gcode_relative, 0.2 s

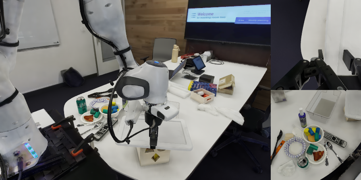R 382 -303 158, -1 -1 -100, 80 60 -1, 42. Camera 0 -570 635, 65 62 -44, 69 -73 -1

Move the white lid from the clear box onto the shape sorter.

G91 G1 X0.1 Y-0.2 Z-0.4 A0.3 B0.0 C0.1 S49.8
